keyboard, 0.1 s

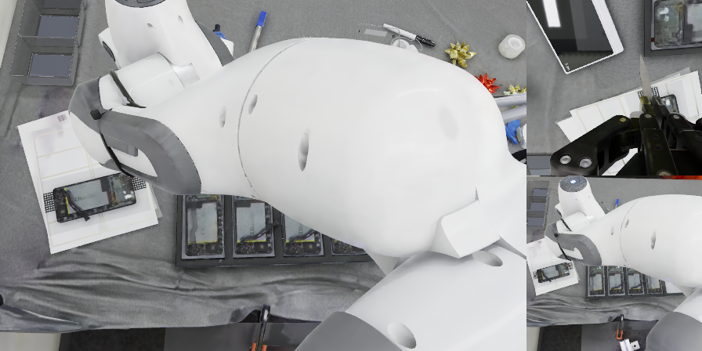R -123 695 344, -7 100 3, -7 2 -100, 7. Camera 899, 6 93 35, 100 -7 0

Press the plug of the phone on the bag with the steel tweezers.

> d14 r3 w3 x7
